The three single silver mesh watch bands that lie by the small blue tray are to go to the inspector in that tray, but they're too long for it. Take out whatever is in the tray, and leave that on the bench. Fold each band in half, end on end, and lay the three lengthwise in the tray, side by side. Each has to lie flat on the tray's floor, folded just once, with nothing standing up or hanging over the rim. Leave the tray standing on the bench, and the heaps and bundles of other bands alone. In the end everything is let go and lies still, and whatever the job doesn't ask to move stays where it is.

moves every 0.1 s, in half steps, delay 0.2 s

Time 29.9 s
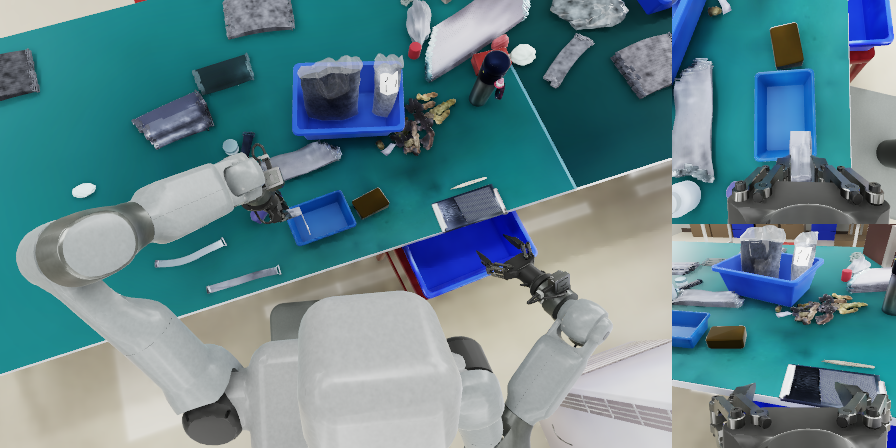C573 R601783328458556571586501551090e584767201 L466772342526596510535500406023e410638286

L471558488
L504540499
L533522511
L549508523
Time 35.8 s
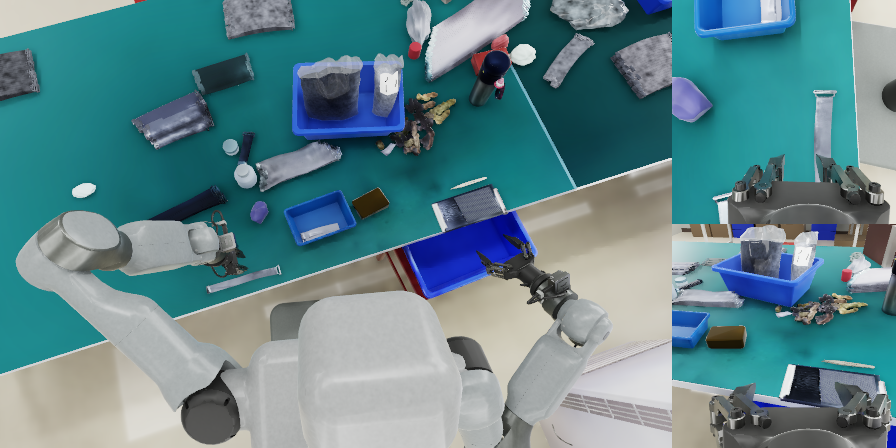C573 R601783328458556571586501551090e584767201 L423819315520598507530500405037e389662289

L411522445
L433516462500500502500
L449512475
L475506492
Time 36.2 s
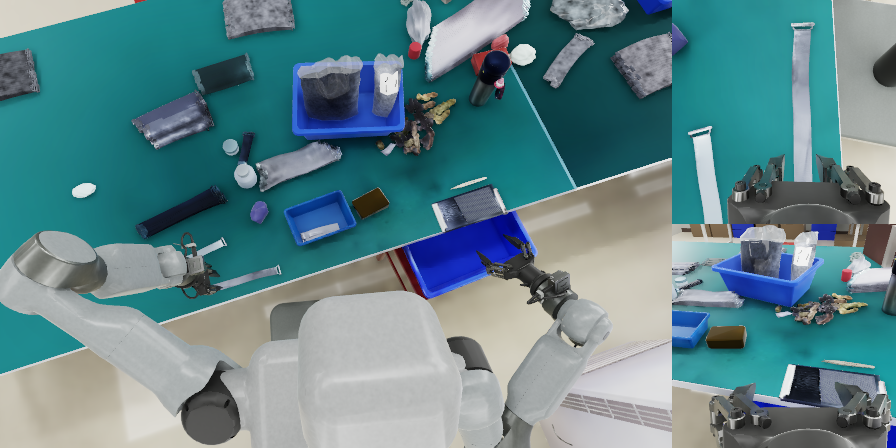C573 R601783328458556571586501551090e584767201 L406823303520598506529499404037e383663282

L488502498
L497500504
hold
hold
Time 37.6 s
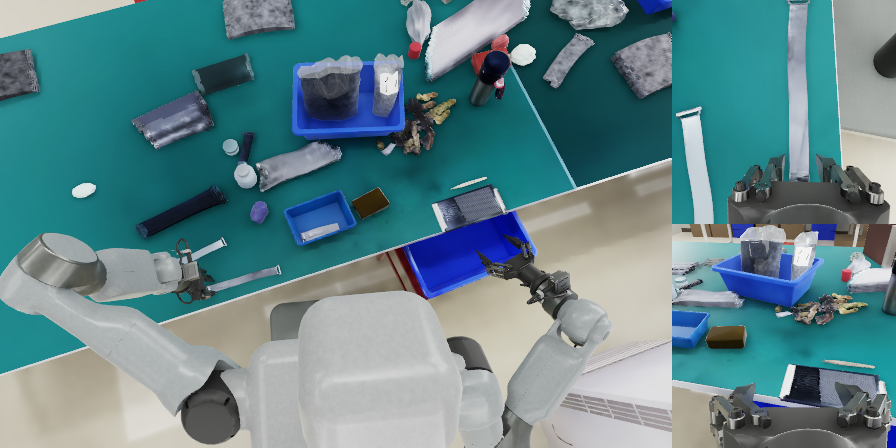C573 R601783328458556571586501551090e584767201 L404828302520598506529500404037e381668282

L500508502
L500506500
L500506502
L498506502
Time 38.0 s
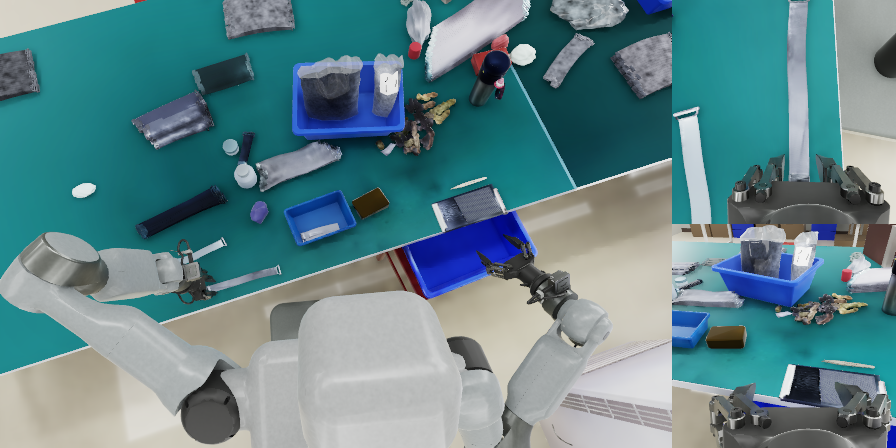C573 R601783328458556571586501551090e584767201 L404829302520598506529500404037e381669283

L498506502
L500506502
L500506502
L500506502
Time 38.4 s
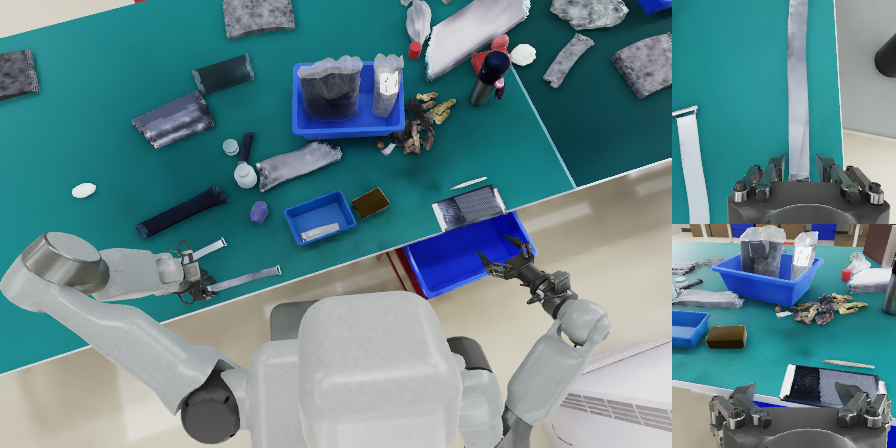C573 R601783328458556571586501551090e584767201 L404830302520598506529500404037e381670283

L500500500
L500500500
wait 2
L500502500
L500504500
L500504500500500500478
L500504500500500500478
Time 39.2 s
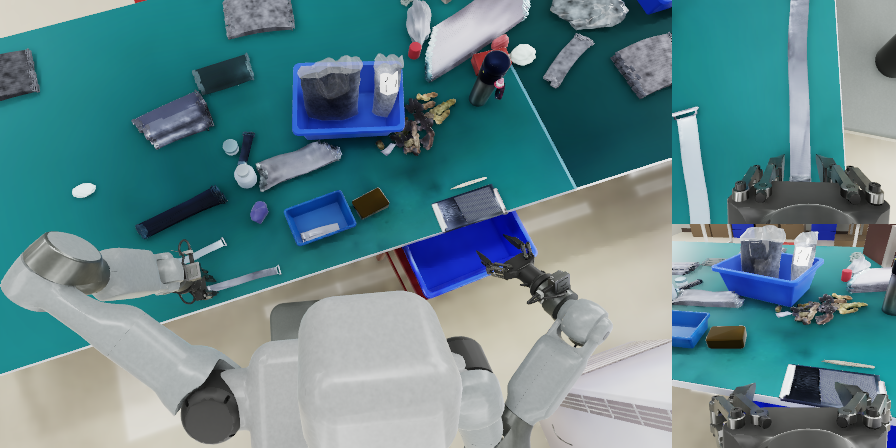C573 R601783328458556571586501551090e584767201 L404831303520598506529500404037e381670284

L498504498500500500484
L498504498500500500493
L498504498500500500493
L498504498500500500493
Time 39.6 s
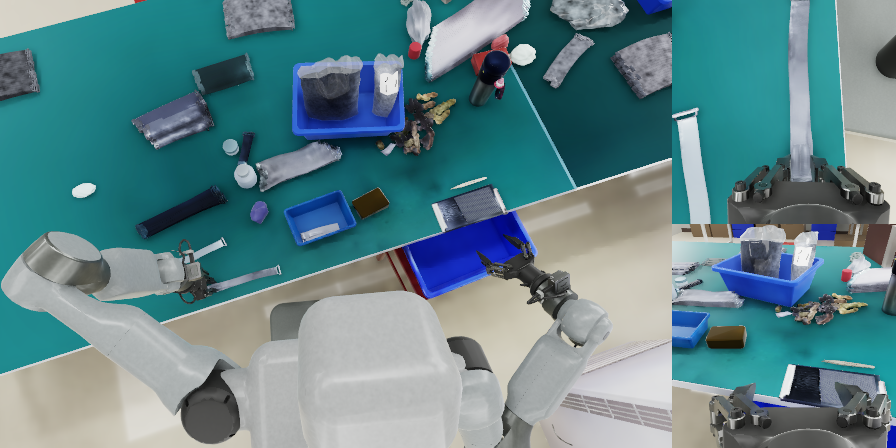C573 R601783328458556571586501551090e584767201 L405831303520598506529500404023e381669283

L498486498
L498466498
L500436500
L500418498
L502404500
L504398499
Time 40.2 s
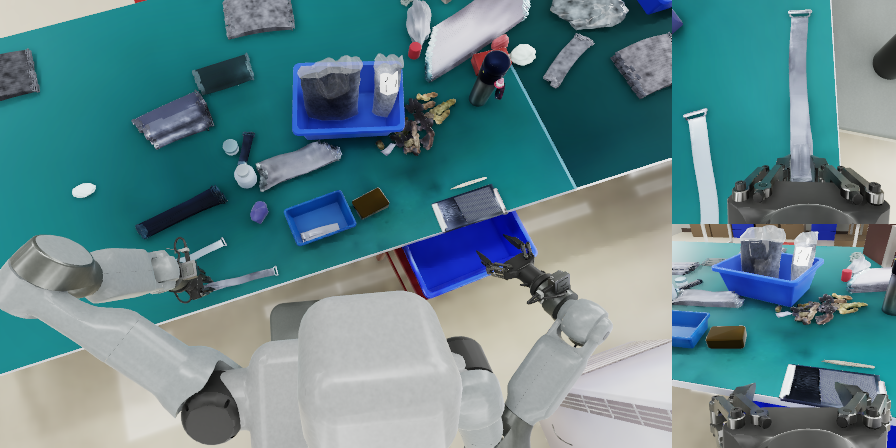C573 R601783328458556571586501551090e584767201 L404819303520598506529500404023e383659278

L502396500
L502396500
L500396500
L500396500
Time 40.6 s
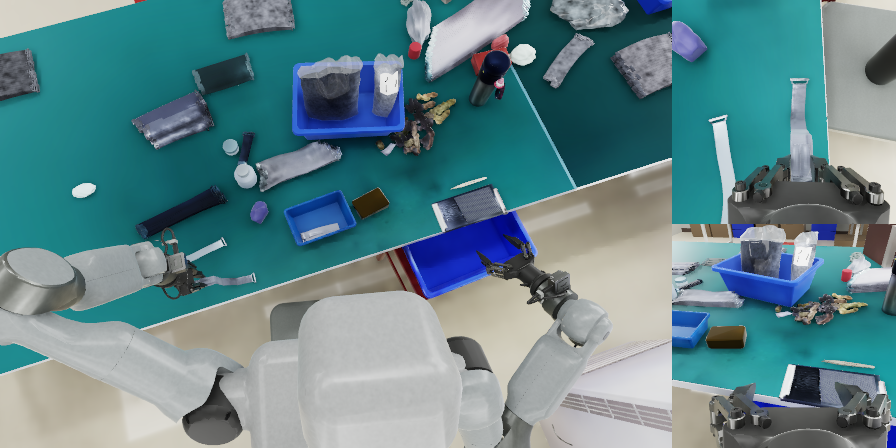C573 R601783328458556571586501551090e584767201 L404798303520598506529500404023e389642267

L500402500
L500406502
L500426500
L500444502
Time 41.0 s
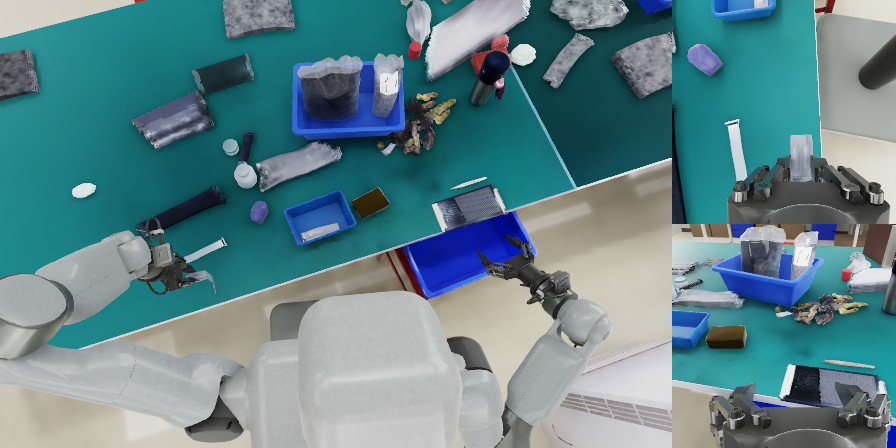C573 R601783328458556571586501551090e584767201 L405778302521598506529500404023e398629256

L500472498
L500492500
hold
hold
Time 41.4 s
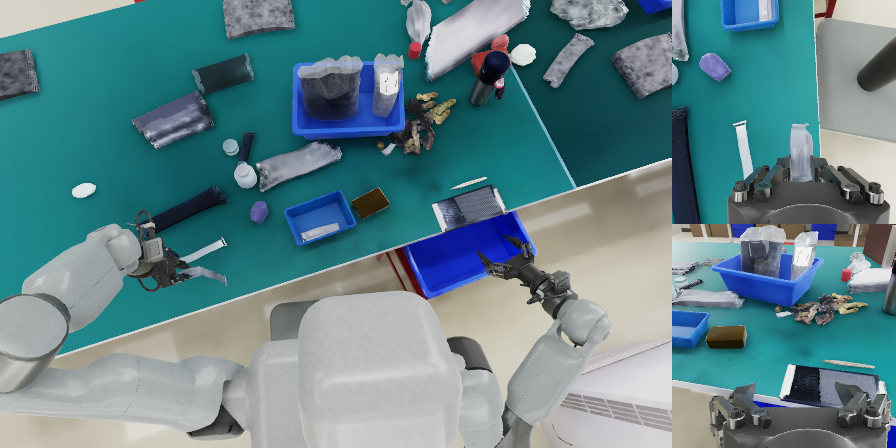C573 R601783328458556571586501551090e584767201 L404771303520598507529500404023e403624250

hold
hold
hold
hold
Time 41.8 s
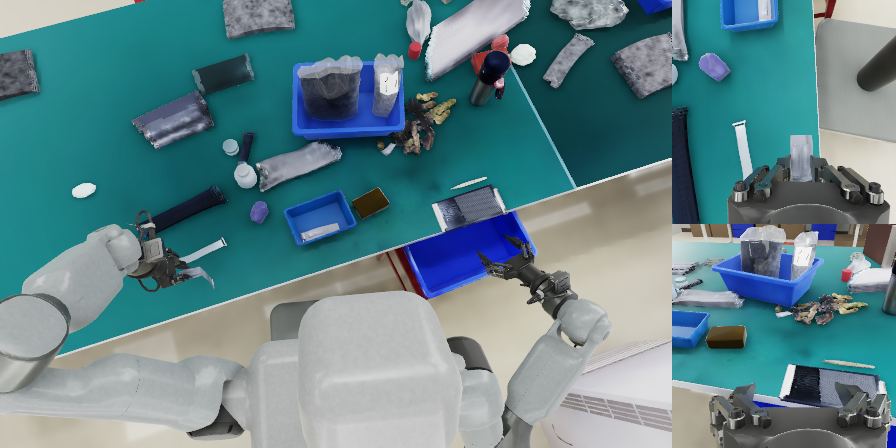C573 R601783328458556571586501551090e584767201 L404771303520598506529500404023e403624250

hold
hold
hold
hold
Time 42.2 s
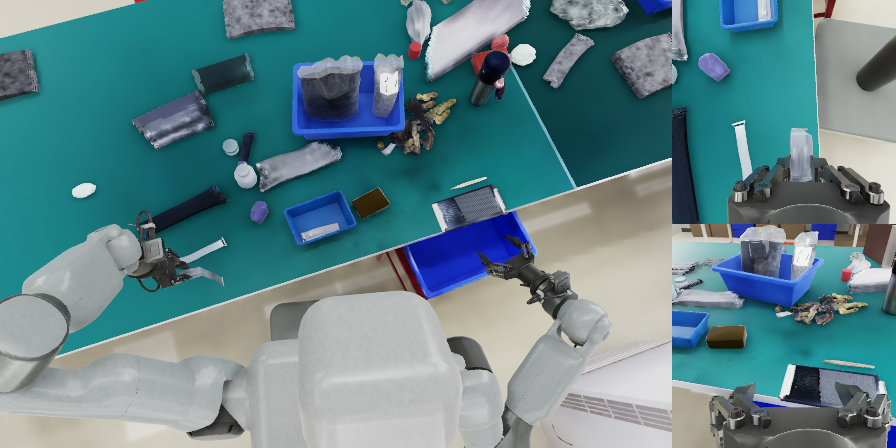C573 R601783328458556571586501551090e584767201 L405771303520598506529500404023e403624250

hold
hold
L505500505
L509500509
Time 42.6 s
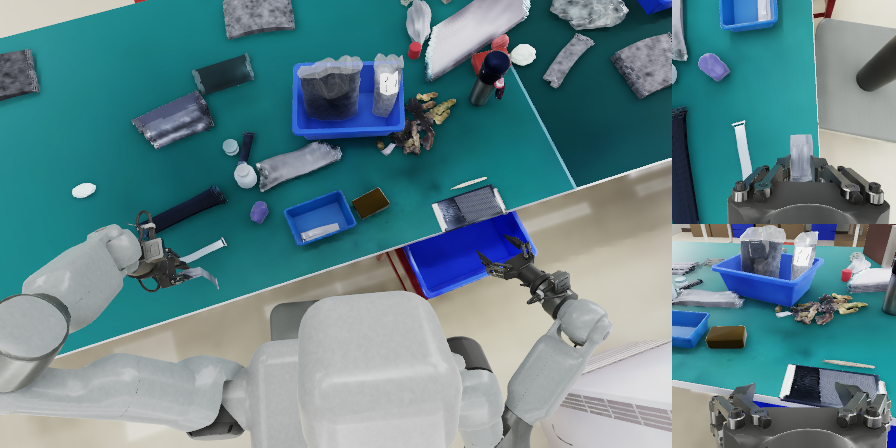C573 R601783328458556571586501551090e584767201 L405771303520598506529500404023e403624250

L521500519
L532500529
L548500543500504498490
L557502553
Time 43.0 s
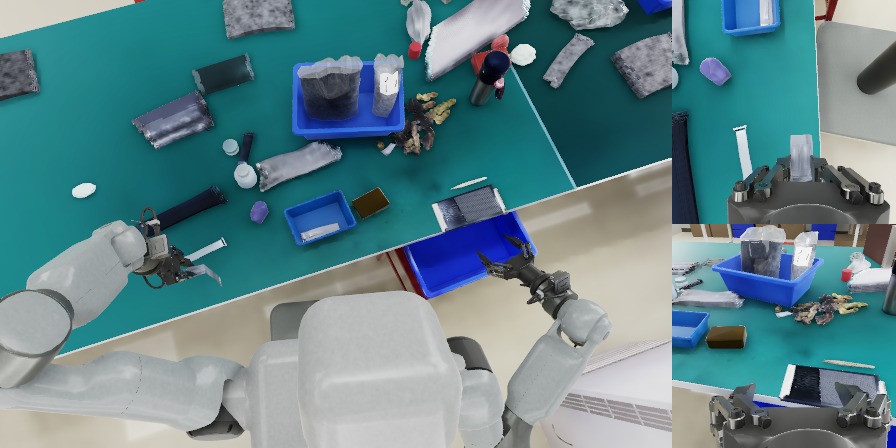C573 R601783328458556571586501551090e584767201 L409771306521598506529500404023e404624253

L570500564502504498490
L581500572502506498490
L586500579502506498490
L585502581502504498490
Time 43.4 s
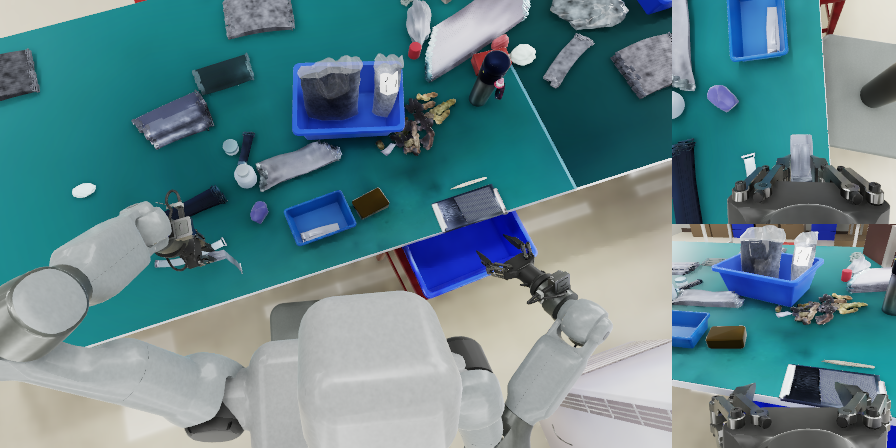C573 R601783328458556571586501551090e584767201 L424771318523597506527499404023e407626263

L585502581502504498490
L588500579502506498490
L588500579503506496490
L586500579503504496490
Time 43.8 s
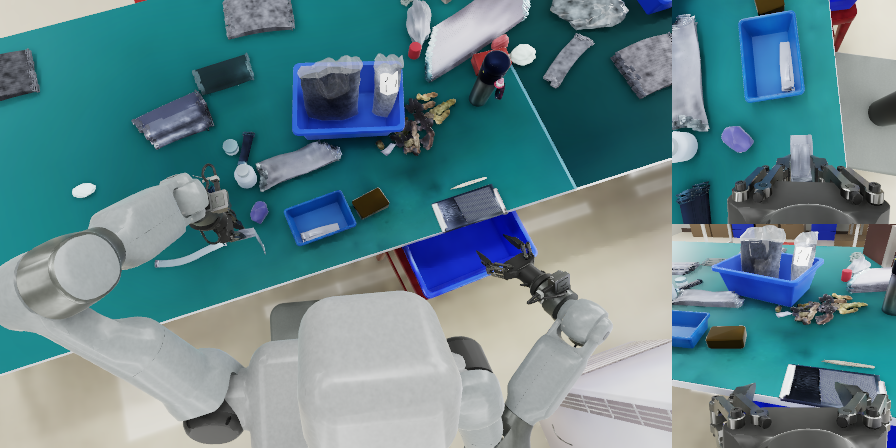C573 R601783328458556571586501551090e584767201 L442771333524597506524499403023e413629276

L573500569
L566500562502504498490e504532543
L551500550e489534535
L544498543
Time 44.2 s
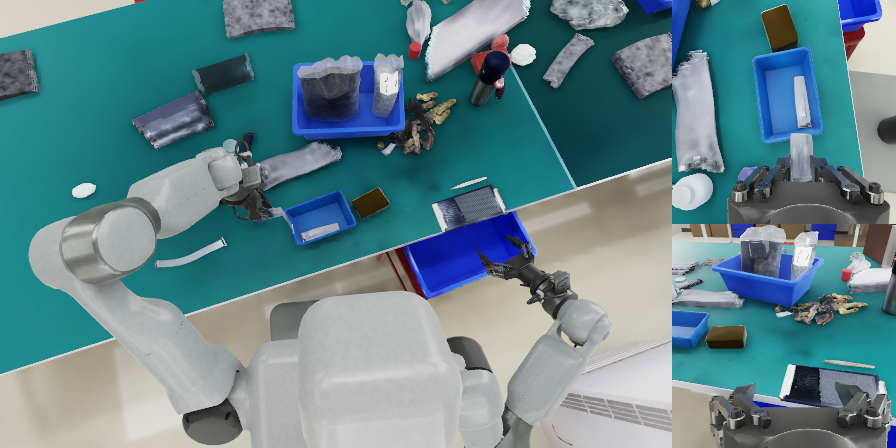C573 R601783328458556571586501551090e584767201 L457771346526596505522500402023e419633286

L520510527500502498490
L500522516e477528517
L477538503e462534513
L470546498
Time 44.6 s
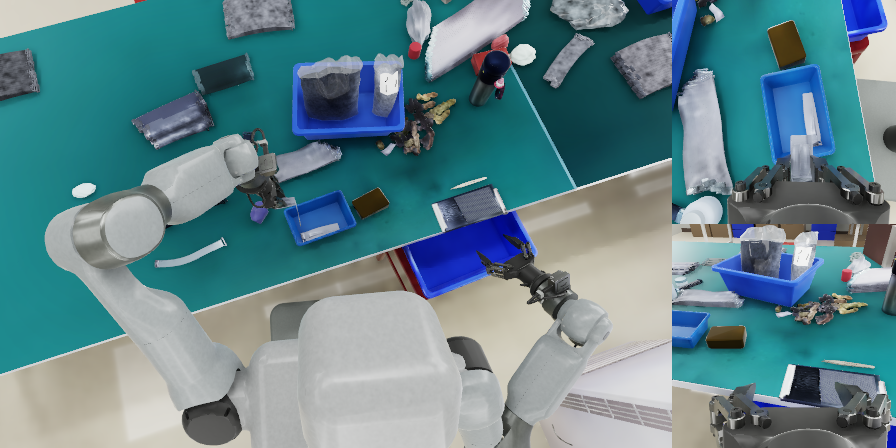C573 R601783328458556571586501551090e584767201 L462774352527596505520499402023e417639292

L469552493
L469554492
L500538500
L529522508
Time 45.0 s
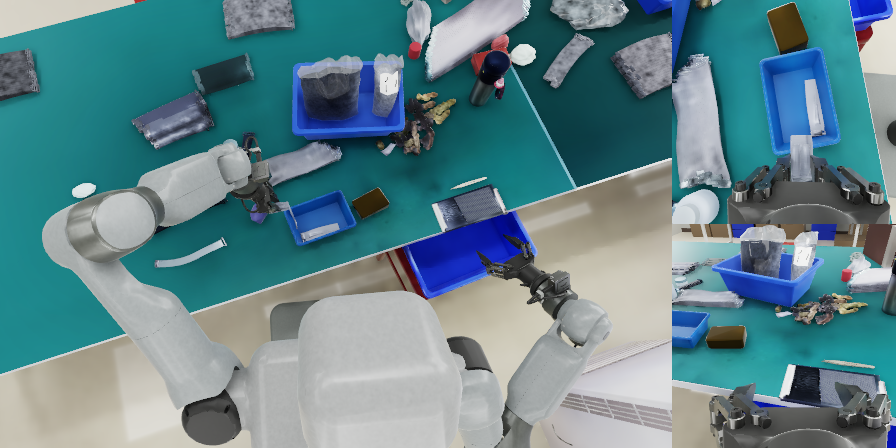C573 R601783328458556571586501551090e584767201 L456784351527596505520500402023e413645295

L548508517e507520519
L550506517e503522519
L550506515
L550508515
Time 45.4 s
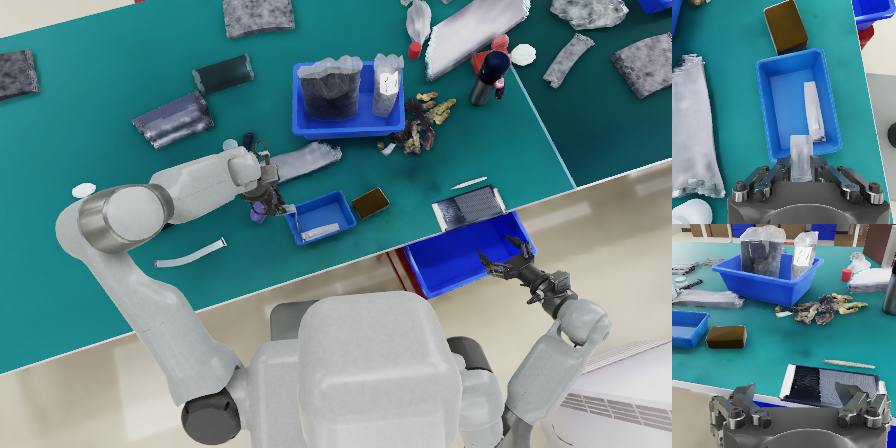C573 R601783328458556571586501551090e584767201 L464787352527596505521499402023e415649299

L544518514
L540524516e503536525
L535534513e494544525
L535538513
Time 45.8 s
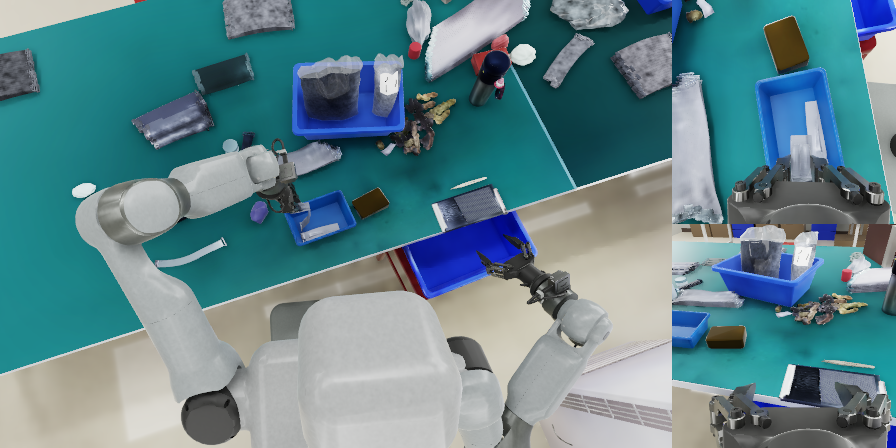C573 R601783328458556571586501551090e584767201 L473790354527596505520499402023e418653304

L533538511
L533536511
L535536513e507544523
L535536513e503548523
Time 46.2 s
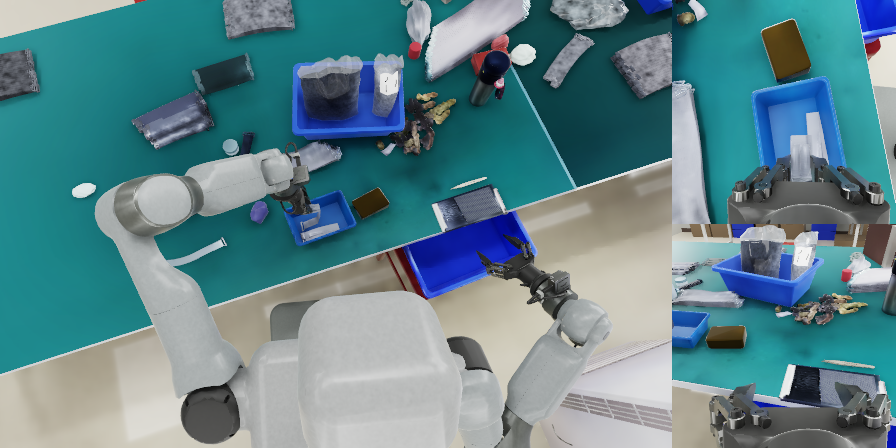C573 R601783328458556571586501551090e584767201 L480798356527596505520499402023e420661309

L535536513
L531538512
L507546507501500504490
L486552502501500508490
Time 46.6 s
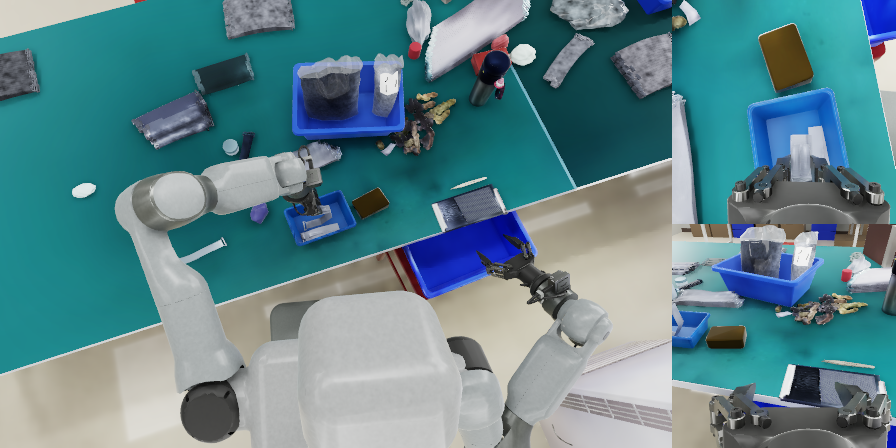C573 R601783328458556571586501551090e584767201 L487806357527596505520499402023e422670313

L456558494499498510490e487540508
L441560490499498510490e475542505
L441552486
L448544484
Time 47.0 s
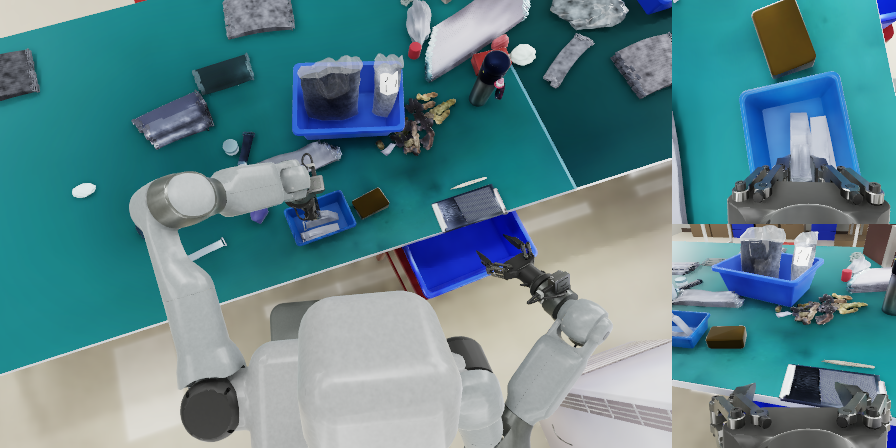C573 R601783328458556571586501551090e584767201 L481817356521598504520500402023e423676315

L464540487
L482538487
L495520495500500500514
L494506501500500500509e490512499
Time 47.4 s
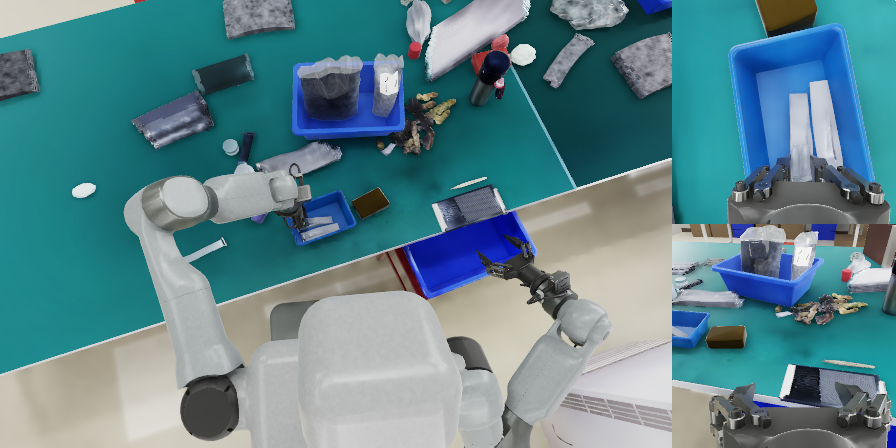C573 R601783328458556571586501551090e584767201 L474826353521598504521500402023e419681315

L495500505500500500505e490508499
L497502504
L499500504
L499500504
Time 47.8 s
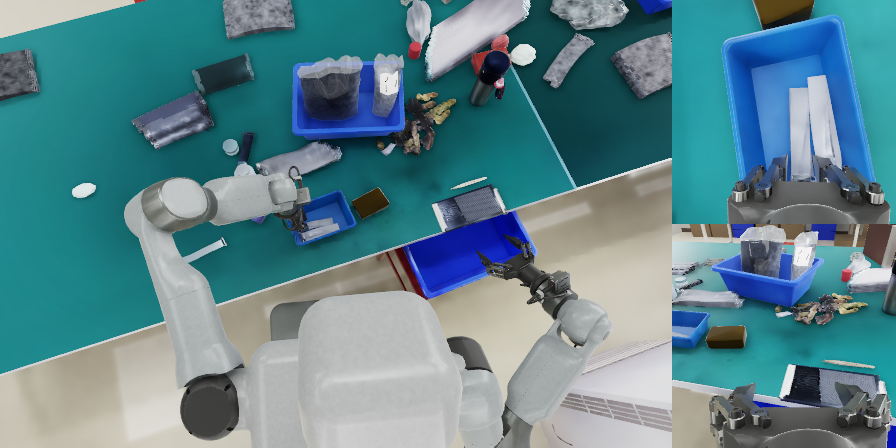C573 R601783328458556571586501551090e584767201 L473827352521598504520499402031e418683315

L499478504
L500454502
L502428502502500500505
L500416498500500500505
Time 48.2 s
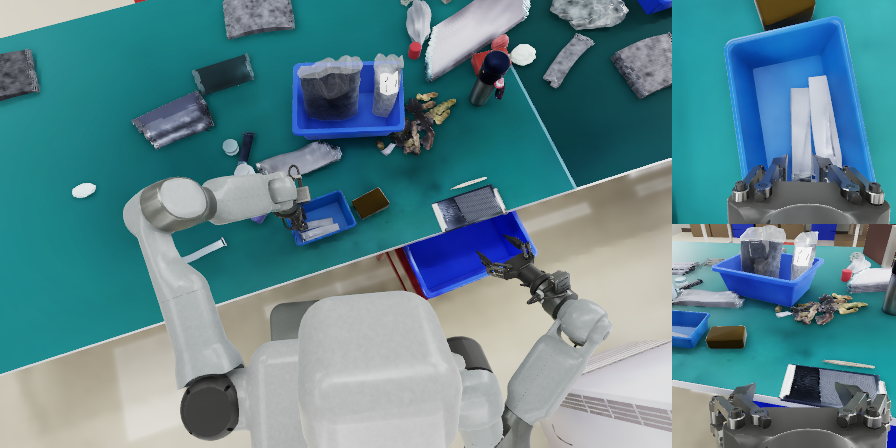C573 R601783328458556571586501551090e584767201 L473822353521598504521500402031e417679314

L502426498500500498506
L502444500
L501472496
L502490498e506488499
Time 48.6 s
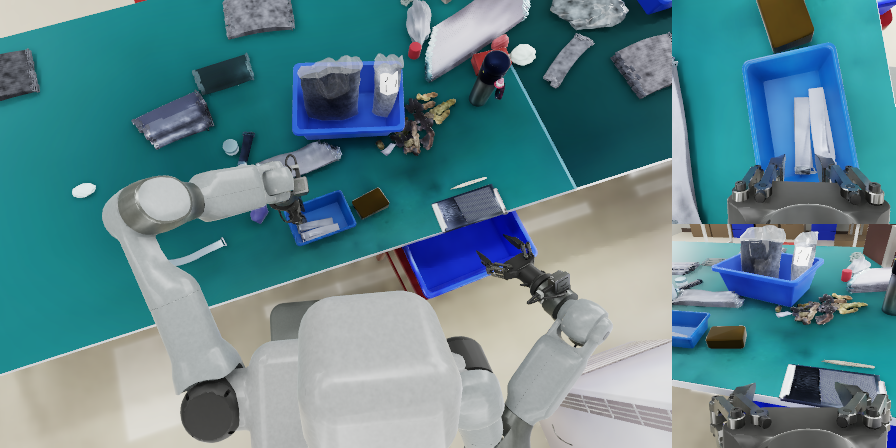C573 R601783328458556571586501551090e584767201 L473808353521598505521500402037e415670311

hold
hold
hold
hold
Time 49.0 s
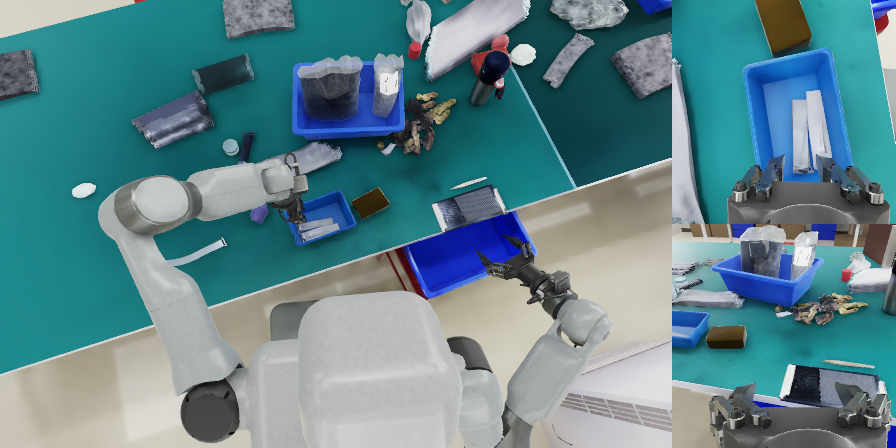C573 R601783328458556571586501551090e584767201 L473807353521598504521500402037e415668310

hold
L488500496500510500500
L477500493500520500500
L448500484500540502500
L426500479500558502500
L403500474499570504500
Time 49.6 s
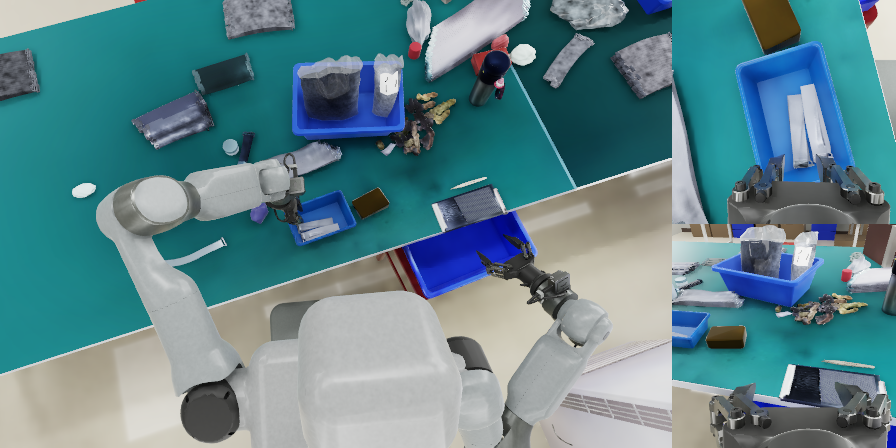C573 R601783328458556571586501551090e584767201 L469807351522598501502500400037e414666309

L393500473501580508500e479482481
L387500472504582513500
L393500471508582513500
L396500467510584512500
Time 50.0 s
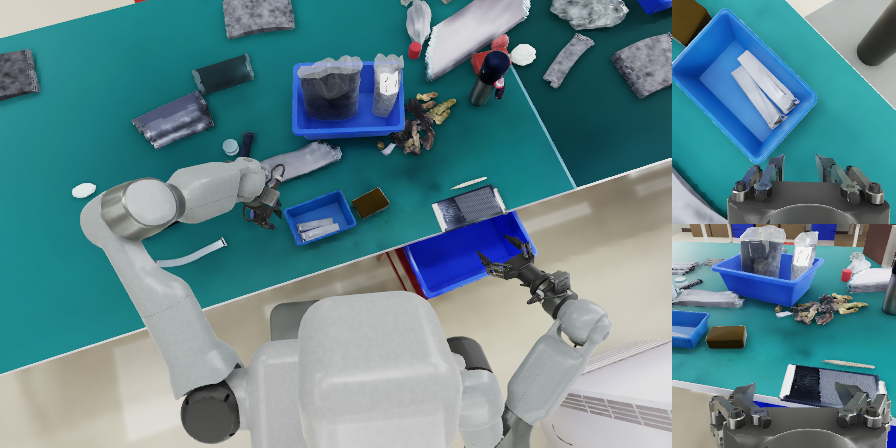C573 R601783328458556571586501551090e584767201 L447807346513599492445500416037e411661305

L394500463509584509500
L394500461507582505500
L396502461506582503500
L396510461500582500500
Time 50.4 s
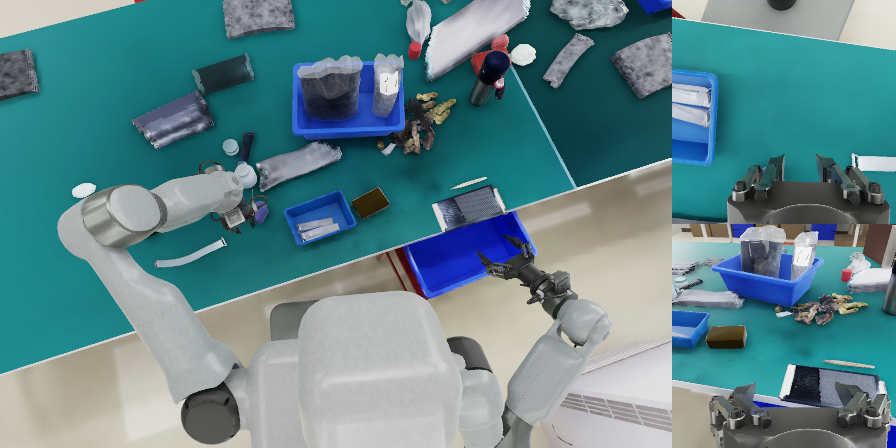C573 R601783328458556571586501551090e584767201 L425807340502600496405500468037e405657299

L396516463494582499500
L388522466490584503500
L383526467485588506500e510508516
L378532464482590512500e535512537
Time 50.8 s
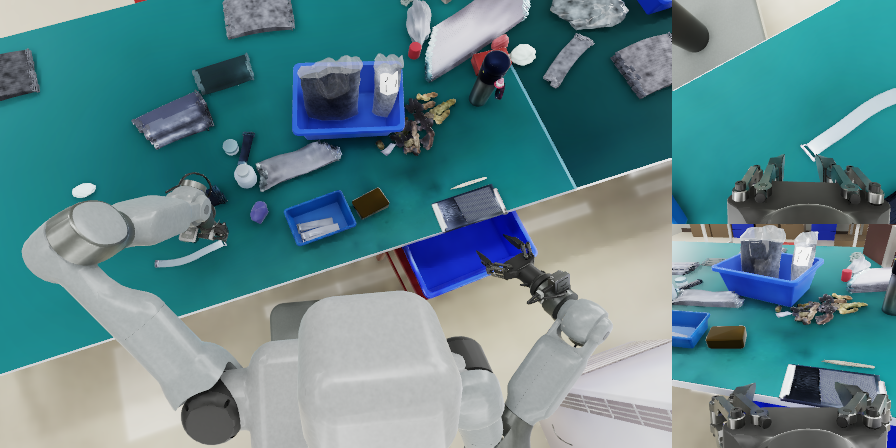C573 R601783328458556571586501551090e584767201 L404809333498600493404500529037e398657294

L376534466484588516500
L385538467488584514500
L389540468490584515500
L404540468492574511500e520532531
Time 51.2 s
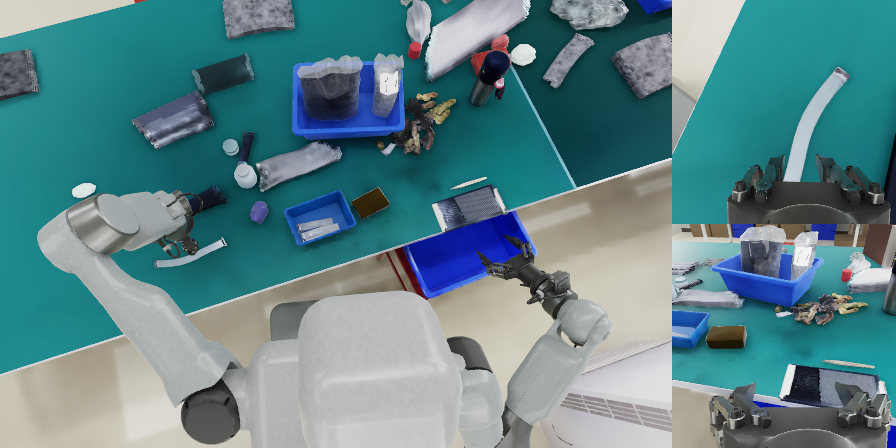C573 R601783328458556571586501551090e584767201 L380816327482598490445499583037e401661299

L415536472497564506500e512534526
L438524479499544504500
L458516484498524502500
L484508498500512500500
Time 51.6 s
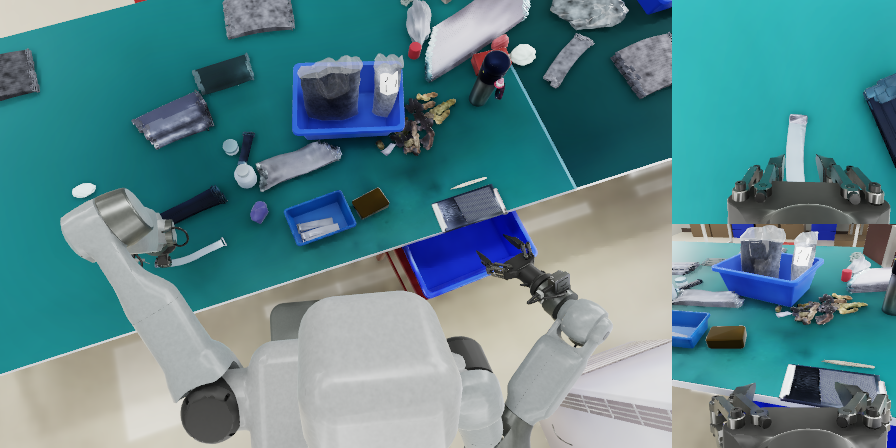C573 R601783328458556571586501551090e584767201 L363823321474596497489500599037e403666303

L490502501
hold
hold
hold
